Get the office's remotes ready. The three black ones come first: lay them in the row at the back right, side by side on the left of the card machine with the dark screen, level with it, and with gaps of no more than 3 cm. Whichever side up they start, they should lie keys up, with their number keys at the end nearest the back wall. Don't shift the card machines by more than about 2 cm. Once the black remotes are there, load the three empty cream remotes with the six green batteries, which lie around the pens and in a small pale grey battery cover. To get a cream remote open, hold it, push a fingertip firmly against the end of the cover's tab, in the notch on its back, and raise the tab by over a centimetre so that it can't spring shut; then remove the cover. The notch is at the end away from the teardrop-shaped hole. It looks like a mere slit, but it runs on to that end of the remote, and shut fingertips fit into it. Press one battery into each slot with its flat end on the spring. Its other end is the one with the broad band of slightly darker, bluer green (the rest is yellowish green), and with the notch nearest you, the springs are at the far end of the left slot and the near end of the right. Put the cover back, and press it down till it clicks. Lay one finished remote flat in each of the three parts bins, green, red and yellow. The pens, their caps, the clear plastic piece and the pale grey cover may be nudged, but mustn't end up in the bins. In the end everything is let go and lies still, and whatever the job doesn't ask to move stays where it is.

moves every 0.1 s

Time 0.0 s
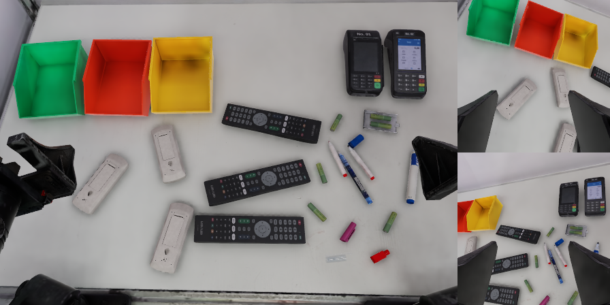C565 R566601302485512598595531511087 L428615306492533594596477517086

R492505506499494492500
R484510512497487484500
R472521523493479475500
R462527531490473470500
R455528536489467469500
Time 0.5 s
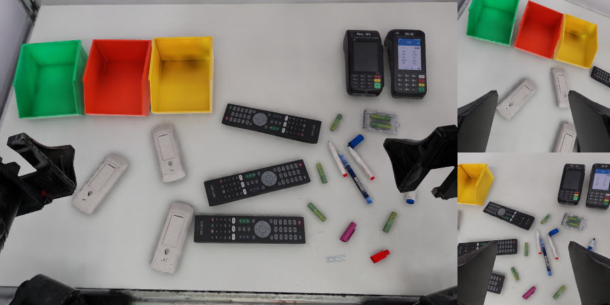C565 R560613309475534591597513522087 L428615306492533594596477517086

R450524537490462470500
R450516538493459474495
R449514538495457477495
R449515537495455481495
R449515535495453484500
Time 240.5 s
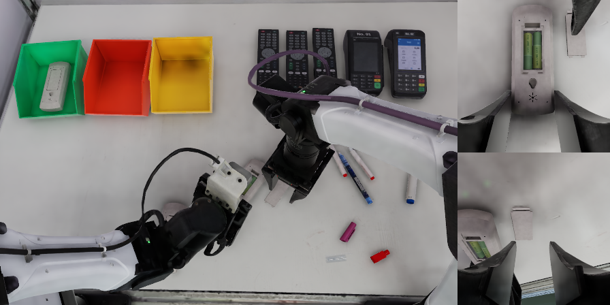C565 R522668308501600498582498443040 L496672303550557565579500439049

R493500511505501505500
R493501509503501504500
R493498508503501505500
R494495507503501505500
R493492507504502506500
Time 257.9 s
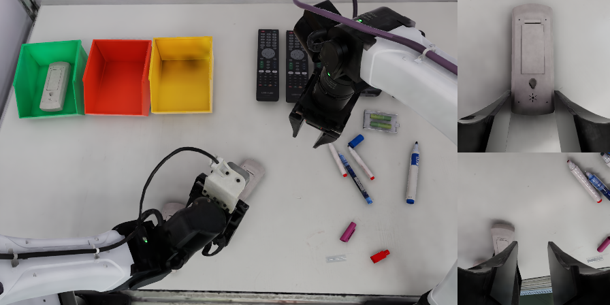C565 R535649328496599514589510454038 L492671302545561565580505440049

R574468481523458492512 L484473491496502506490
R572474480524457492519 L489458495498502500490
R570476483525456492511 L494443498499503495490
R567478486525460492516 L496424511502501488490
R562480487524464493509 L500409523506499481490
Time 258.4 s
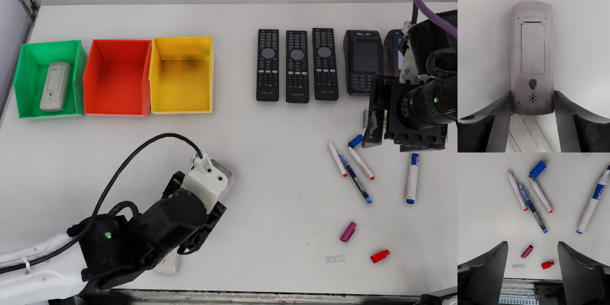C565 R564639319494592538600508495063 L480662300536570561579512440049

R550485490521470494512 L491418537507495480490
R539489492517474495506 L482433545507492482490
R525494496513478496507 L473450551506489485490
R517497497510481497500 L471456554507488486490
R509498499508485499500 L473454558509489485490
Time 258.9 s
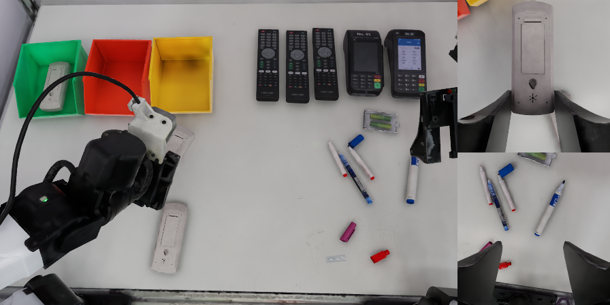C565 R581634315491586551599502514074 L461652314524571566591508459049

R506499499507489499500 L474450563512489485490
R501499500506491500500 L473450567513488487490
R498500500505493500500 L471449569515488488490
R496501500504494501500 L471450569516489489490
R495501500504495501500 L470450568517489490490
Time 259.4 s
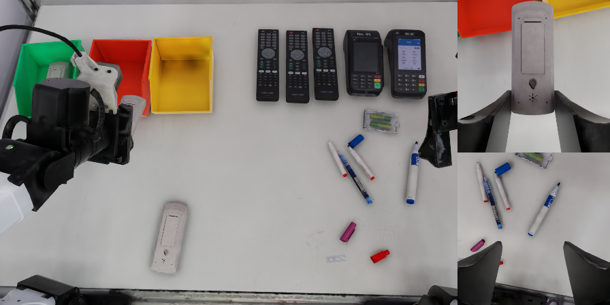C565 R583633315490585552598500519074 L441650331508574567598505482049

R495501500504496501500 L478450563518492491490
R495501500504496501500 L485450559519494492490
R496501501503497501500 L493450552520497493490
R497500502502497501500 L497452547520498493490
R499500502 L500453543520500493490
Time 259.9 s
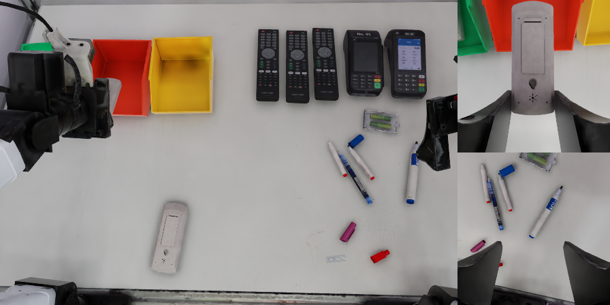C565 R582633315487583555597500523074 L432648340501575566600504493049

L501453541520500493490
L505454538521501494490
L508454536521502494490
L509455534521502494490
L509455534521502494490
L510455534521502494490
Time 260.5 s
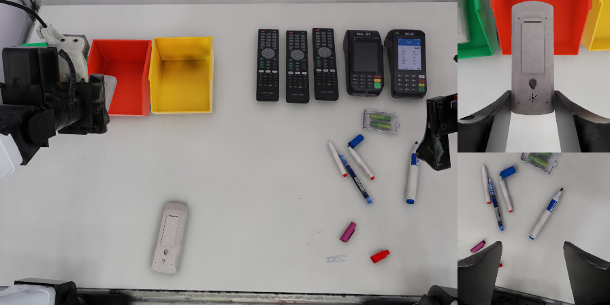C565 R582633315486582555597500524074 L430648341500575566600504495049

L510455534521502494490
L509456533520502494490
L507461529518501495490
L504470522515500497490
L502480515511499498490
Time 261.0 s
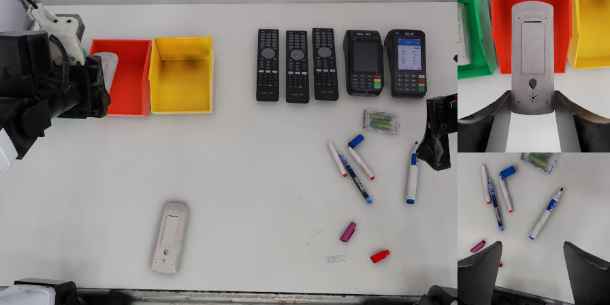C565 R582633315486582555597500524074 L433640347505567574600501492049

L500486510508499499490
L500492507505499499490
L500496504
hold
hold
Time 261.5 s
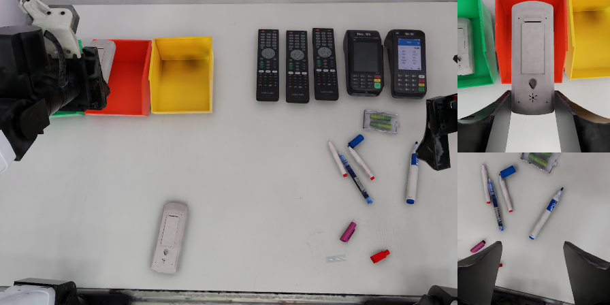C565 R582634315486583555597500524074 L433636350506562579600499493049

L499502499
L499502499
L499502499
L499502499
L499502499
L499502499
L499502499
L499502499
L500506510502500500490
L500509521505500500490
L500522529505500500490
L500536532
L500547527499500501490
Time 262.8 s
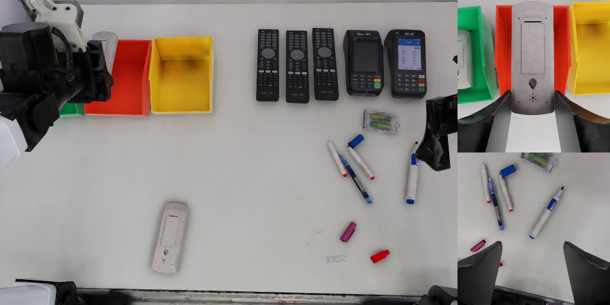C565 R582634315486583554597501524074 L433641358505559581600499494049

L500552522497500501490
L500547517496500501490
L500541513497500501490
L499535508496500501490
L499532506496500501490
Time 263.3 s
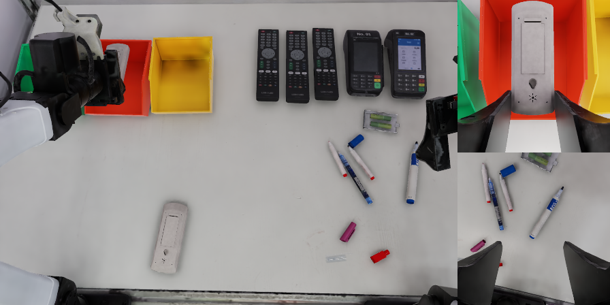C565 R582634315486583554597501524074 L433656364505563578600499495049

L499532503495500501490
L499532502495500501490
L500530502495500501490
L499527502495500501490
L500523502496500501490
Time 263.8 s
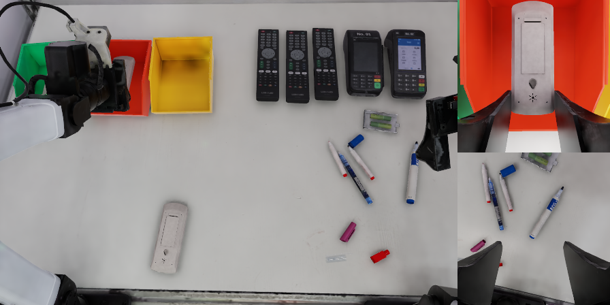C565 R582634315486583554597501524074 L433665364504568573600499495049

L500519502496500501490
L500511503
L500506504
L500503504500501500516
L500503503500501500516
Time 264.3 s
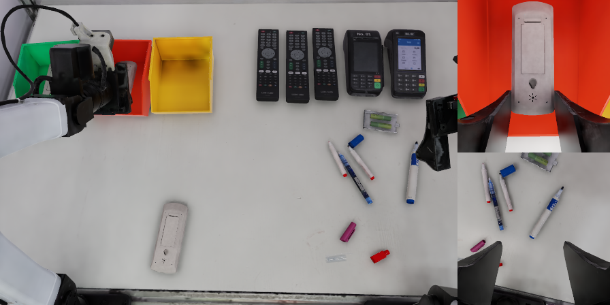C565 R582634315486583554597501524074 L433668365504569572600500495055

L500505502500501501515
L500507500
L500508499
L500507498
L500505498
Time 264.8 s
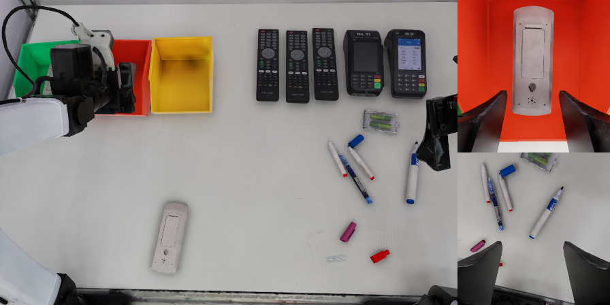C565 R582634315486583554597501524074 L433669365504569573600500495063

L500502498
hold
hold
hold
hold
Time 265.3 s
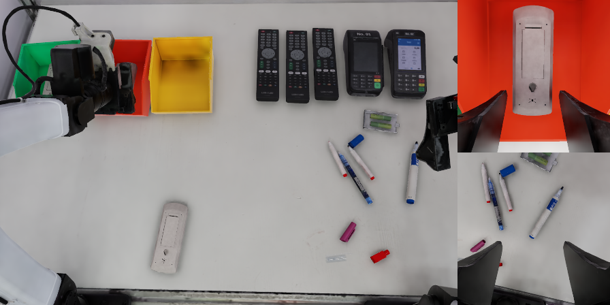C565 R582634315486583554597501524074 L433669365504569572600500494063

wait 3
L500488498501499499500
L500476497503499499500
L500467494504499499500
L500459493506500499500
L500457482502499499500
L499463469497499500500
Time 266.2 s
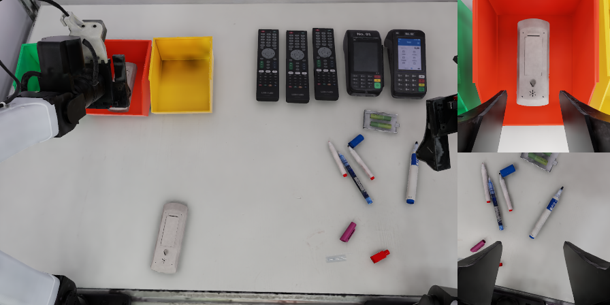C565 R582634315486583554597501524074 L433660364504565576600500494063

L499467448491499500500
L497468434487499500500
L498467426487497500500
L499470423487496500500
L505483420489494500500
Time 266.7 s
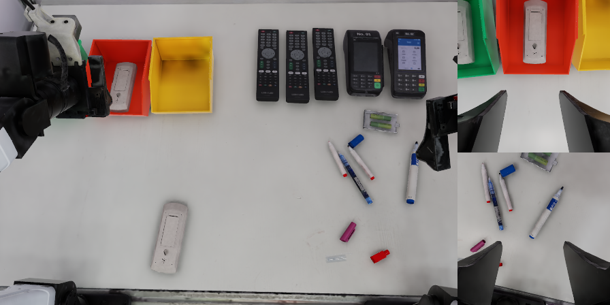C565 R582634315486583554597501524074 L431641348503568574600501495063

L511493419491493500500
L518508415494492500500
L520518415496490501500
L519522418499488501506
L516522422502486500506
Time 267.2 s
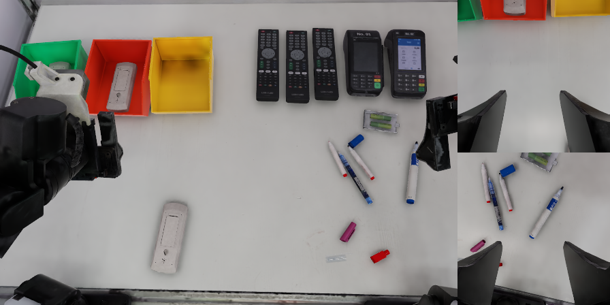C565 R582634315486583554597501524074 L442637316504566575600500495067

L514520428504485498508
L513519432506485497500
L516516438506487496506
L517514443506489496500
L529513445508494496505
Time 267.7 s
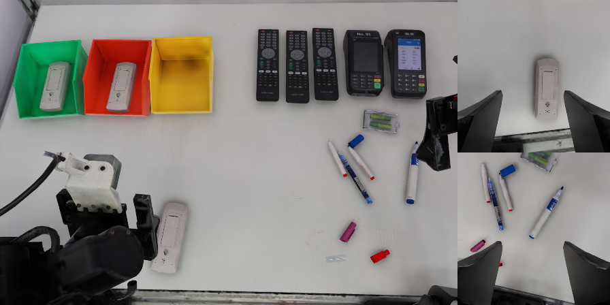C565 R582634315486583554597501524074 L457642288513564576599493489076

L546507445511501493500
L537515461512502488500
L519527480512500484500
L493529507509493482500
L485523518507493483500
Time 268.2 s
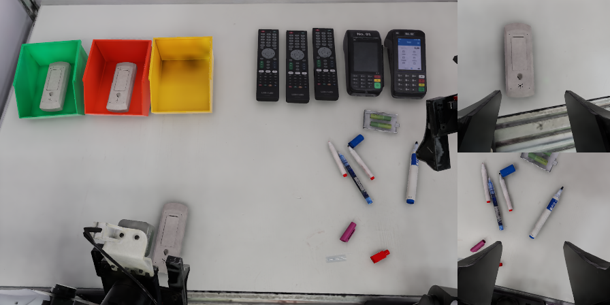C565 R582634315486583554597501524074 L467654274523559578597486482078

L491513515506495487500
L494509514506497491500
L493507513507497496500
L490506512507497499500
L490504511507498501500
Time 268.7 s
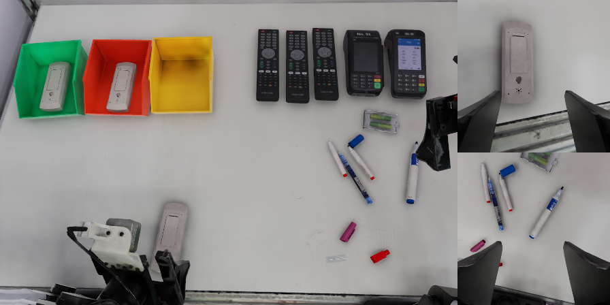C565 R582634315486583554597501524074 L467658276528557578595474485078

L490501510507498502500
L489500510507498502500
L488500510507498503500
L488500510507498503500
L488501510507498504500
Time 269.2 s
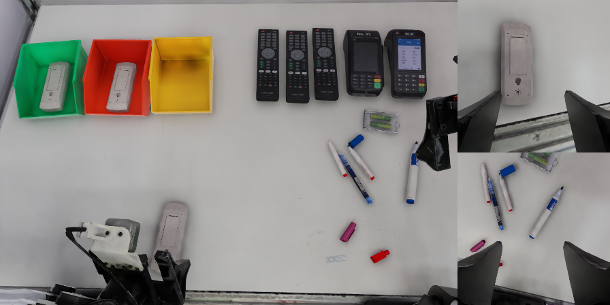C565 R582634315486583554597501524074 L467658276528556578595473485078

L489500509506499503500
L492499506504499502500
L494499504503499502500
L496500502
L498501501
